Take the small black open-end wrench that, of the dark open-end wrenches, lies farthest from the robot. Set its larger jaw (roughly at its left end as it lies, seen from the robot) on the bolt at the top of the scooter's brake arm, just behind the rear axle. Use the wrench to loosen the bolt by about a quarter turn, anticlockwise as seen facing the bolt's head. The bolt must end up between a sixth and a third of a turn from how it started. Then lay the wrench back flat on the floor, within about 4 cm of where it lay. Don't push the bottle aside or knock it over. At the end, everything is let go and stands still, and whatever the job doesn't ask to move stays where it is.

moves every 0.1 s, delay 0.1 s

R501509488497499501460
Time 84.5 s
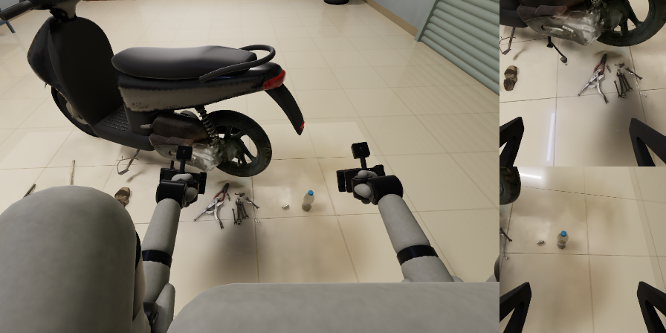C546 R583652385514564575598481498089e570603266 L444653388491564577598517498089e451603269

R504516477495499501460
R505521472494499502460
R506524470493499502473
R506521471494499502489
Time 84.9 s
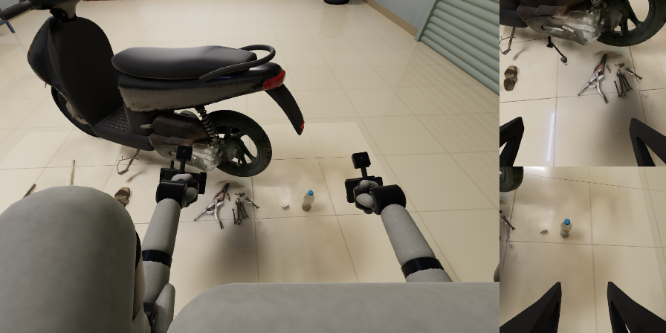C546 R582660376511570571599483501029e571604261 L444653388491564577598517498089e451603269

R507518473495499502500
R507520472494499502500
R507520471493499502500
R507518473494499501500
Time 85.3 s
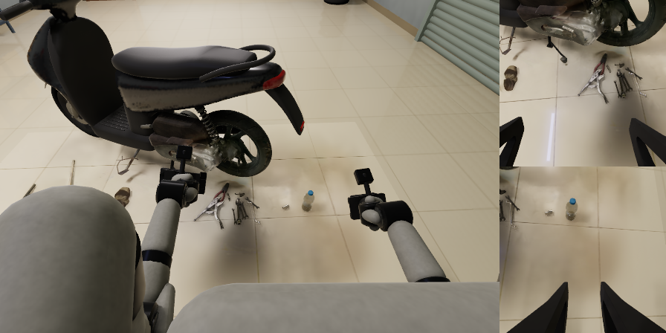C546 R583668365508576565599486504027e573605254 L444653388491564577598517498089e451603269

R507519472494499501500
R506520471494499502500
R507519473494499502500
R507519472494499502500
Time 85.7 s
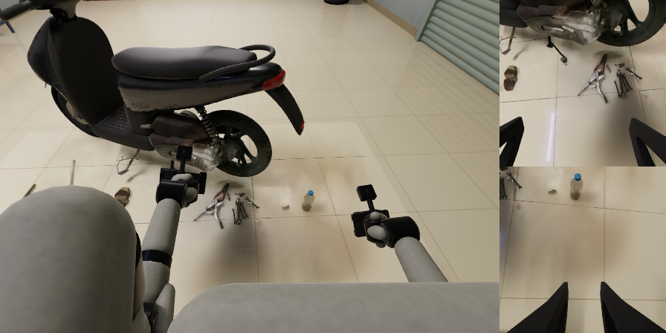C546 R584676354505581559599489506027e575606248 L444653388491564577598517498089e451603269

R507519472494499502500
R507518473494499501500
R506519472494499502500
R507520471494499502500
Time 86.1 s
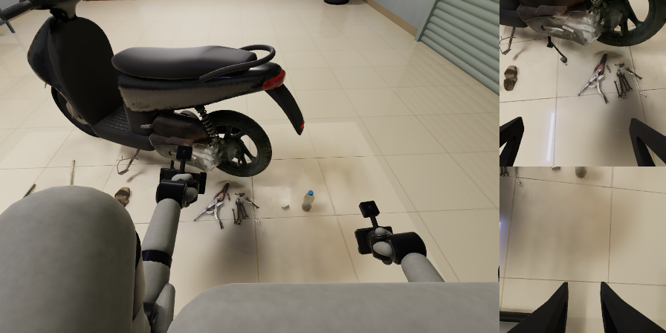C546 R585684343502585553599493509027e576606242 L444653388491564577598517498089e451603269

R507519473494499502500
R506519473494499502500
R507519473495499502500
R508518474495499501500
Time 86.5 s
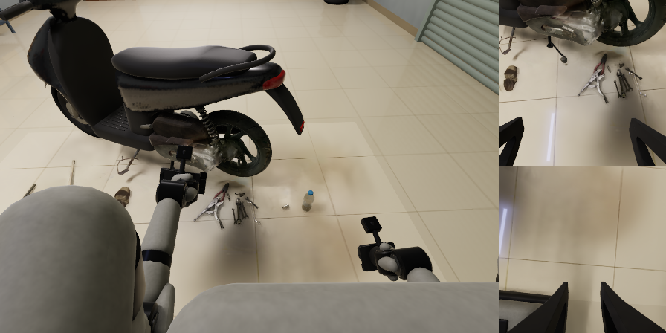C546 R585692332498589546599496511027e577605238 L444653388491564577598517498089e451603269

R507511483496499501500
R505507488497500501500
R505507489498500501500
R506508488498500501500
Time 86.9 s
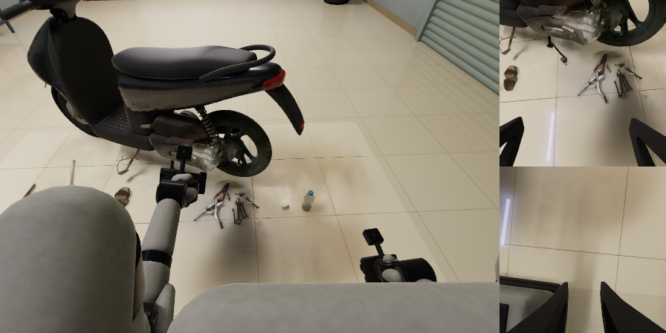C546 R586696326496591542599498512027e578605236 L444653388491564577598517498089e451603269

R506509488497500500500
R505506492
R504503494499499500500
R504503494499499501500
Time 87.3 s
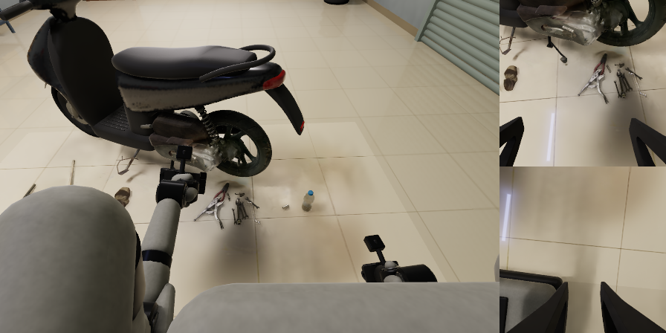C546 R587699322496592540599499513027e578605235 L444653388491564577598517498089e451603269

R505504493
R504505493498500500500
R504503495
R504501498
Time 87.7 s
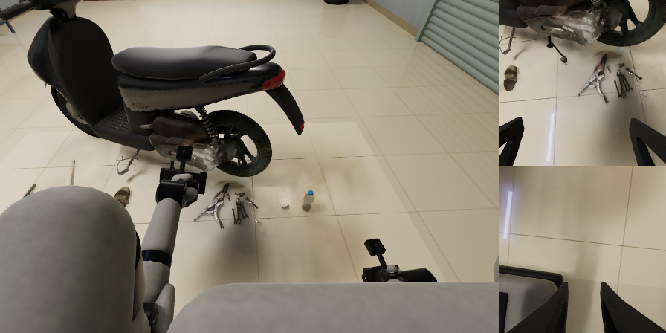C546 R587701320495592538599500513027e578605235 L444653388491564577598517498089e451603269

R503500499
R503500499
R503499499
R504499499
R502500500
hold
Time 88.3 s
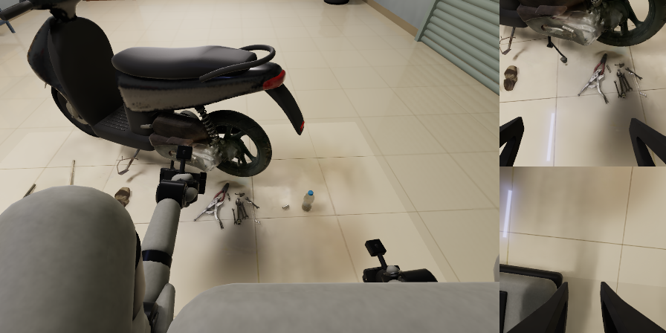C546 R587701320495592538599500513027e579605234 L444653388491564577598517498089e451603269

R501507500e501507501 L500507500e500507500
R501514500e501514500 L500514500e500514500
R501519500e501519500 L500520500e500520500
R500521501e500521500 L500521500e500521500
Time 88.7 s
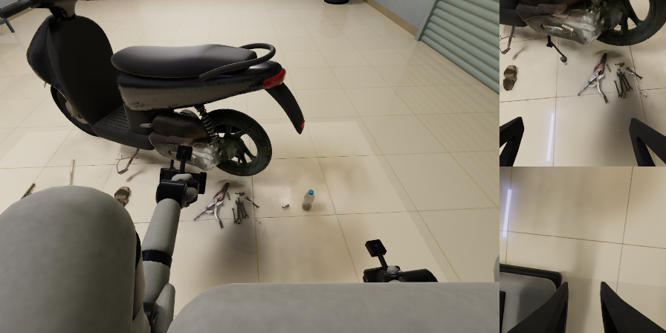C546 R587701319495593538599500513027e579604234 L444653388491564577598517498089e451603269

R500521501e500522501 L500521500e500522500
R500521501e500522501 L500522500e500522500
R500521502e500522501 L500523500e500522500
R500521501e500522501 L500522500e500522500
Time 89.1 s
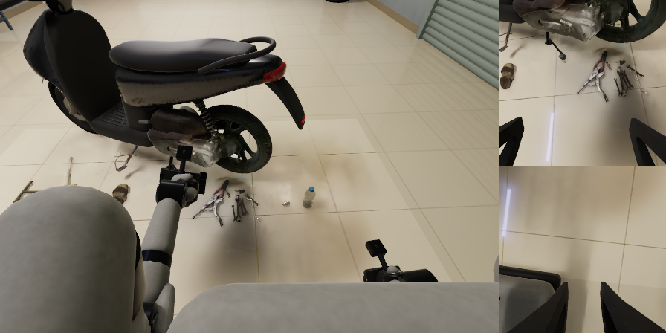C546 R588701319495593538599500513027e579604234 L444653388491564577598517498089e451603269

R500521501e500522501 L500521500e500522500
R500521501e500522501 L500522500e500522500
R500521501e500522501 L500522500e500522500
R500521502e500522501 L500522500e500522500
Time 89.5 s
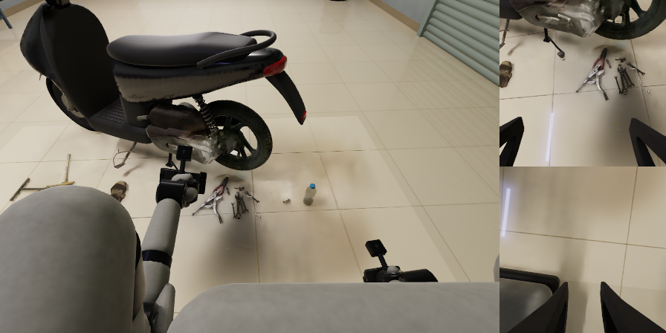C546 R588701319495593538599500513027e579604234 L444653388491564577598517498089e451603269

R500521501e500522501 L500522500e500522500
R500522501e500522501 L500522500e500522500
R500522501e500522501 L500522500e500522500
R500522501e500522500 L500522500e500522500
